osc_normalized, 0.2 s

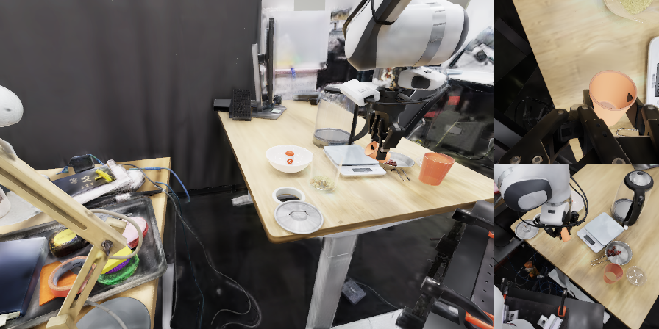R 405 -86 139, -3 -5 -100, 71 -71 2, 38. Camera 216 540 411, 65 -59 -48, -67 -74 -1

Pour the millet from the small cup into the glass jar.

[-0.046, -0.012, -0.070, 0.162, -0.165, 0.001, 0.99]
